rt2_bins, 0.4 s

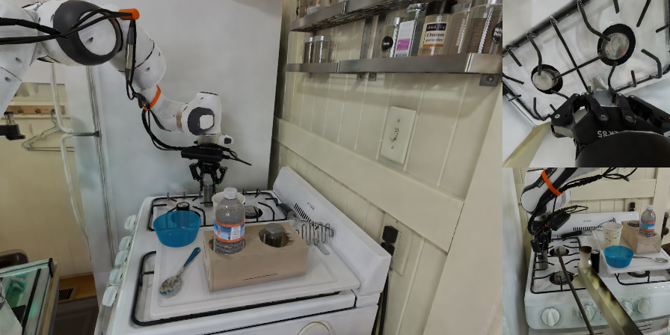R 570 362 73, 0 0 -100, -78 62 0, 43. Camera 258 -543 492, 45 83 -32, 89 -46 6

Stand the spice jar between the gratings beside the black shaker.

0 127 128 156 128 128 128 245
